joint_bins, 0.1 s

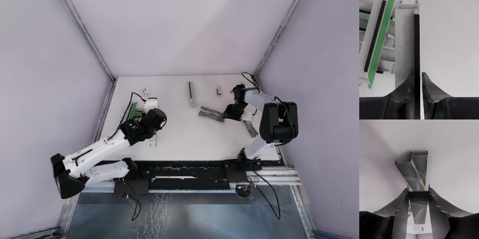R joints -1 93 59 -55 -4 118, 300 -270 73, 2 7 -100, -88 48 1, 25. L joints -54 60 51 -42 -38 -36, 223 150 200, 79 -4 -61, -5 -100 0, 7. Camera -145 29 852, 49 -1 -87, -7 -100 -3

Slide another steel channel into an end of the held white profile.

128 128 128 128 128 128 0 120 123 123 136 137 139 0
